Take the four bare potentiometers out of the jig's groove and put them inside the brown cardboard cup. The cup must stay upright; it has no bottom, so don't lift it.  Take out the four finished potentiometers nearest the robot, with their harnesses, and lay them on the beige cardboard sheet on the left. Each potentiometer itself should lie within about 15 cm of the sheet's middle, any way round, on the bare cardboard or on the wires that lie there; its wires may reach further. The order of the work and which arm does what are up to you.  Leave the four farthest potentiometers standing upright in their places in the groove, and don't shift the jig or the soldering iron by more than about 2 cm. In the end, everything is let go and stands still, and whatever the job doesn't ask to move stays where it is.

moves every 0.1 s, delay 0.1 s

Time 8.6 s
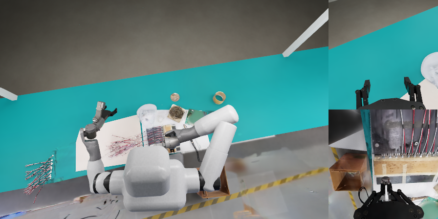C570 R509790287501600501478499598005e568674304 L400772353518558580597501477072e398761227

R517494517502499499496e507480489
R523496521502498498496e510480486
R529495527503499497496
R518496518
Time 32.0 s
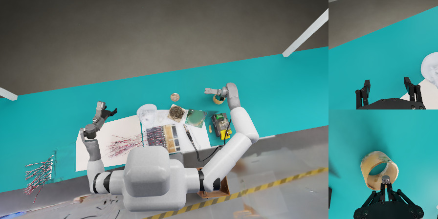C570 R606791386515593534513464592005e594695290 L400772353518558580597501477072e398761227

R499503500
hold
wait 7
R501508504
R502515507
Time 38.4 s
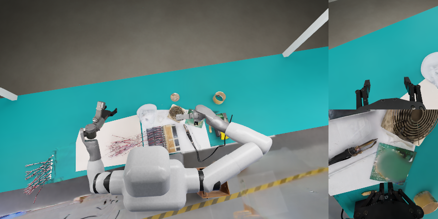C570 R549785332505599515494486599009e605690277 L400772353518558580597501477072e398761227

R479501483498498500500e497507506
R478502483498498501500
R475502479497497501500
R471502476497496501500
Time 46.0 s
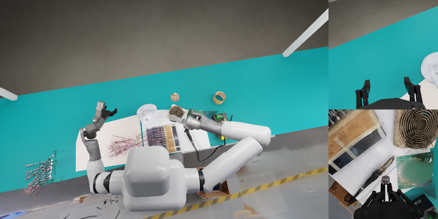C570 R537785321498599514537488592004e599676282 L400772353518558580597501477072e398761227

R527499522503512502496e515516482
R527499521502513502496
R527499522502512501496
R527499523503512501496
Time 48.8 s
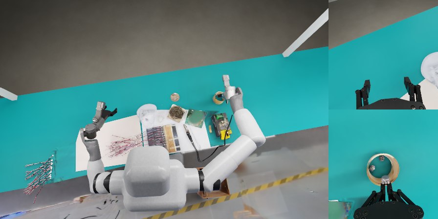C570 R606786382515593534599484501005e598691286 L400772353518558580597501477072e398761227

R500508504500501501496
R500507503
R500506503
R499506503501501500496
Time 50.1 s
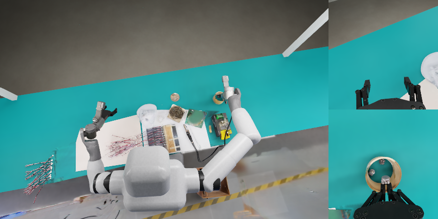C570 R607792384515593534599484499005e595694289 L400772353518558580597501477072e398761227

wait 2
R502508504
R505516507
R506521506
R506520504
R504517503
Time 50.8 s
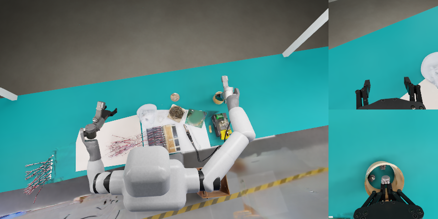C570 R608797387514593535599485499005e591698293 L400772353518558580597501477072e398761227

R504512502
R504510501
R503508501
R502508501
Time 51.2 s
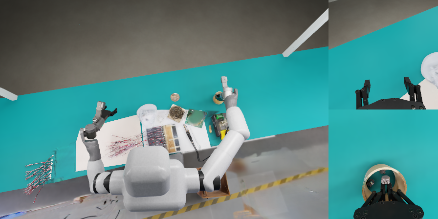C570 R609802388515593535599485499005e588702295 L400772353518558580597501477072e398761227

R503507501
R503507501
R503507501
R502506501
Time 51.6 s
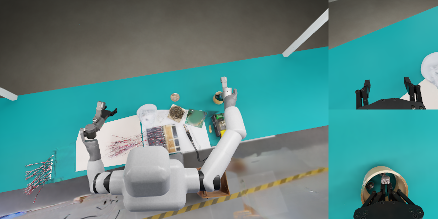C570 R609804389515593535599485499005e585705297 L400772353518558580597501477072e398761227

R502503500499500500514
R501501499499500500505
R502501499
R502501498
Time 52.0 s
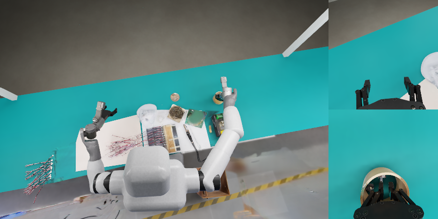C570 R609805390514593535599485499010e584706298 L400772353518558580597501477072e398761227

R501501498
hold
hold
hold
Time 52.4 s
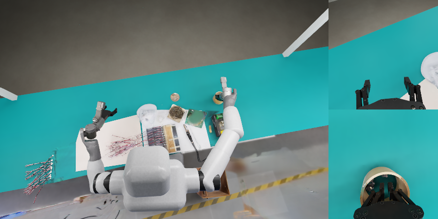C570 R609806390515593534599485500008e585705297 L400772353518558580597501477072e398761227

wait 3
R498486495
R495472490
R491455488
R486447486501498501500
R480458484501493501500
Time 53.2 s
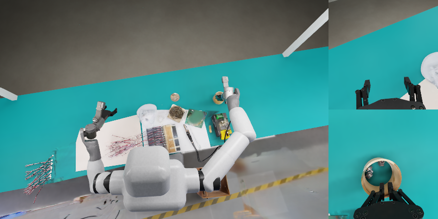C570 R609794384516593533599483500008e593696291 L400772353518558580597501477072e398761227

R474474483499489501500e520486474
R475484481498489500500
R473489482499489500500
R470494480498487499500
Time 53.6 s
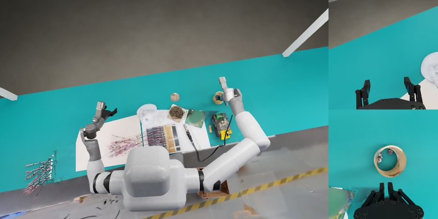C570 R600784375512594533598483513008e602689281 L400772353518558580597501477072e398761227

R473497481497488499500
R473499481497488499500
R472500480497486499500
R473501481497487499500
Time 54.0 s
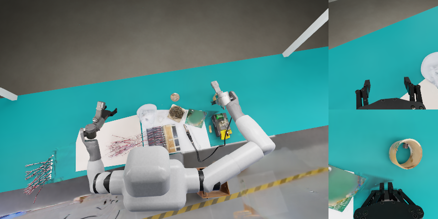C570 R589783367508595531593482532008e605687276 L400772353518558580597501477072e398761227

R474501481498488499500
R471502479497487499500
R474502481497488499500
R473501482497487499500
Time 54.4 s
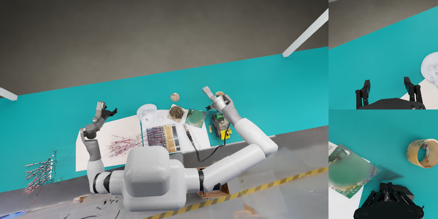C570 R579783358505596528585482549008e606686274 L400772353518558580597501477072e398761227

R472501479497487499500
R474501481497488499500
R474501480497488499500
R471501479497486499500
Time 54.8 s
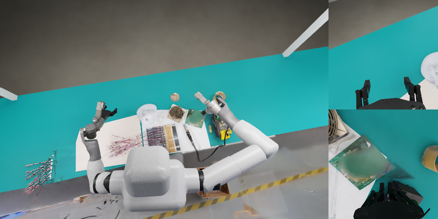C570 R569784350502597525575482564008e607685273 L400772353518558580597501477072e398761227

R473501481497487499500
R474501481497487499500
R471501479497486499500
R473501481497488499500
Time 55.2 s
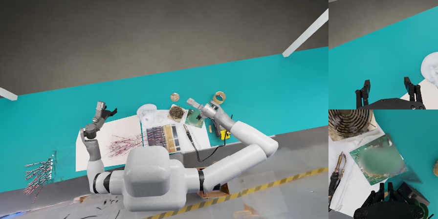C570 R558785341499598520561484578008e606684274 L400772353518558580597501477072e398761227

R473501481497487499500
R472501479497486498500
R473501481498487499500
R473502481498487499500
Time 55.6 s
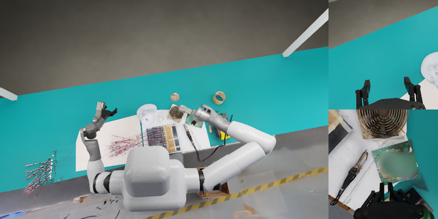C570 R548785332498599516545487588008e603682277 L400772353518558580597501477072e398761227

R472502479497486498500
R474502480497487498500
R474502480497487499500
R472502478496486499500
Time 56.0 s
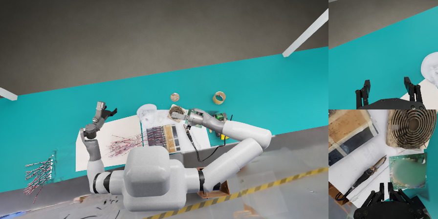C570 R538786324498599512528489595008e599680282 L400772353518558580597501477072e398761227

R474502479497487499500
R473502480497487499500
R470502479497486499500
R473501480497487499500
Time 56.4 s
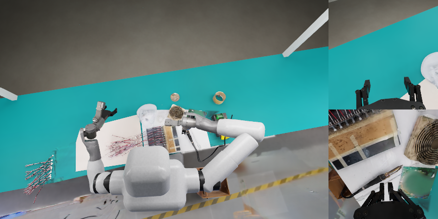C570 R527786315498600507510493599008e593678289 L400772353518558580597501477072e398761227

R474502479497487499500
R471503479497486498500
R472504479497487499500
R472506478498490500500
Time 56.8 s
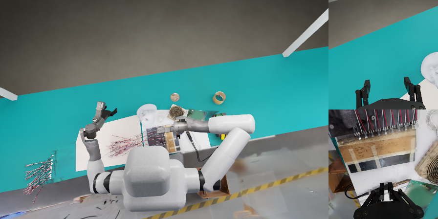C570 R517787307499600503492497600008e584678296 L400772353518558580597501477072e398761227

R471508477498493500500e470503520
R470509475498493499500e465503521
R481506486499495499500
R484514488
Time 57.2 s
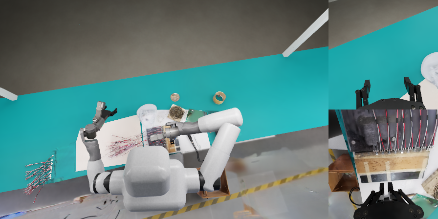C570 R507790298500600501482499598008e572679303 L400772353518558580597501477072e398761227

R484521490e477511512
R485522486e473507512
R490517492
R495515495
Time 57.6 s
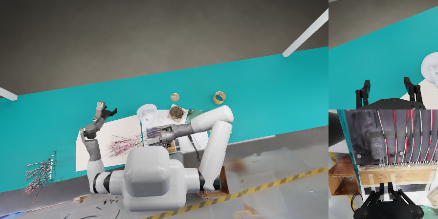C570 R501797294500600500481500598008e564683307 L400772353518558580597501477072e398761227

R498514497
R499512499e488499503
R499510499e487497503
R500508501
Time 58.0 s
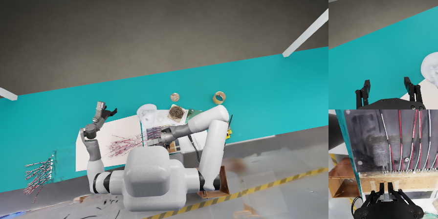C570 R500802293500600500481500598008e561685308 L400772353518558580597501477072e398761227

R500507500
R499507499
R499507500
R499506500
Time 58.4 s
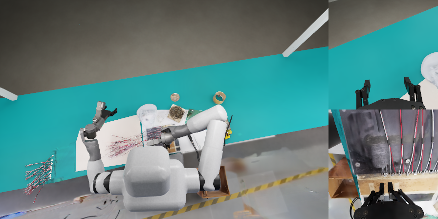C570 R501805293500600500481500598008e559686309 L400772353518558580597501477072e398761227

R499504499
R499502499
hold
hold
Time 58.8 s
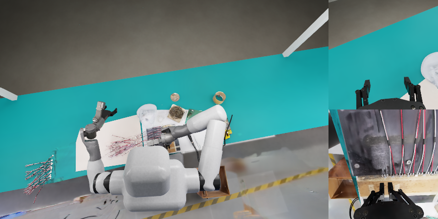C570 R501806293500600500481500598008e559687309 L400772353518558580597501477072e398761227

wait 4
R500503500
R500506500
R500507500
R500507500
R499506500
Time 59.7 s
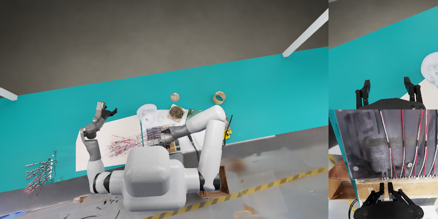C570 R501809293500600500481500598008e558688309 L400772353518558580597501477072e398761227

R498506499
R498505499
R499503499500500500491
R500501500500500500491
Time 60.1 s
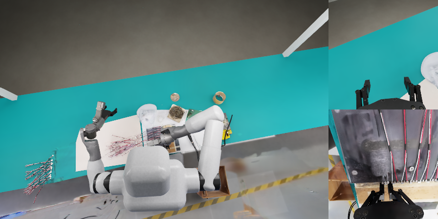C570 R500811293500600500481500598007e557690310 L400772353518558580597501477072e398761227

R500500500500500500495
R500500500500500500495
R500500500500500500495
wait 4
R500486500
R500472500
R503456504
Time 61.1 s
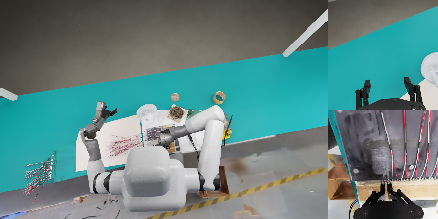C570 R500808293500600500481500598005e558687309 L400772353518558580597501477072e398761227

R505448507
R513459516503499500496
R521474521503498499496
R526481521503498498496
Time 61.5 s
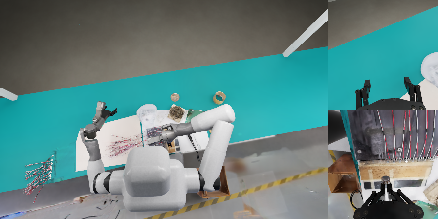C570 R504791296501600501479500598005e564674305 L400772353518558580597501477072e398761227

R516488514
R517493514502499499496
R524495518502498499496
R530494523503499498496
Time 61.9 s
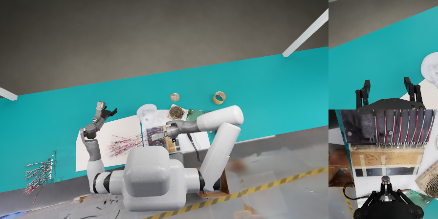C570 R512787303502600504476497597005e569667301 L400772353518558580597501477072e398761227

R520495515
R519497516502499499496e520505491
R525498520502498499496e526509489
R528499521502500499496
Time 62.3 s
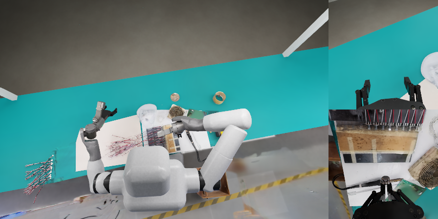C570 R521786311504600507473494596005e576665297 L400772353518558580597501477072e398761227

R518499513
R519498515502499498496e517507491
R525498520502498498496e522510488
R527499521502500499496
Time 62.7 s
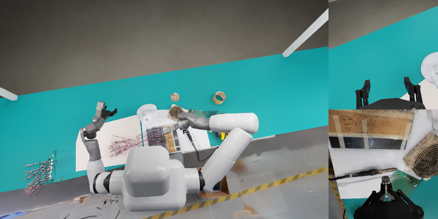C570 R530785319507599511470492595005e582666293 L400772353518558580597501477072e398761227

R518499513
R519498515502499499496e516509490
R525498520502498499496e521513487
R527499521502500500496
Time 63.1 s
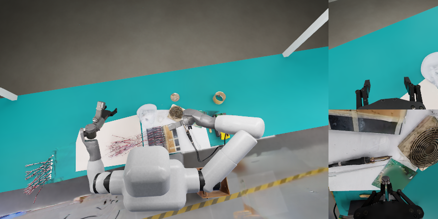C570 R539785326508599514467490594005e588668289 L400772353518558580597501477072e398761227

R517499514
R519499514502499499496
R525498520502498498496e516515489
R531498523502499498496e520520486
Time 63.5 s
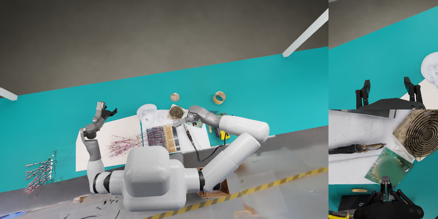C570 R548785334509598516464488592005e593670286 L400772353518558580597501477072e398761227

R516500513
R517500513502500500496
R523499519503498499496
R530498523503498498496e513517489
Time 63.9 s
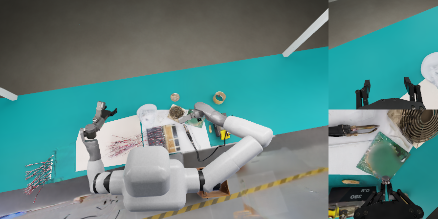C570 R556785341510598519462486591005e598675283 L400772353518558580597501477072e398761227

R520498515e513520490
R517501513501501500496
R523499519502499499496
R529498523503498498496e507514493
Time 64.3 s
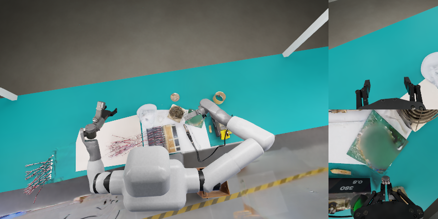C570 R565784349512597522459484590005e601680280 L400772353518558580597501477072e398761227

R520499513e508516493
R518501512501500500496
R523499519502498499496
R530498524503499499496
